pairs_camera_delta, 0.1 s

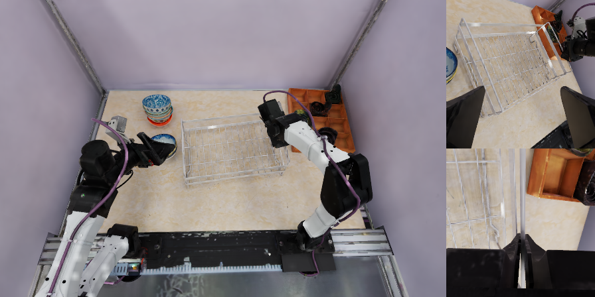R 238 -24 935, 32 -1 95, 91 -29 -31, 5. L -191 -7 734, 52 -60 61, 74 -3 -67, 91. Camera 924, 2 -51 -86

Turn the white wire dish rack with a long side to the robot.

R: position x=+4 y=-8 z=-2 rotation rx=+1.5 ry=+1.4 rz=-0.2 grip=-5 | L: position x=+0 y=+0 z=+0
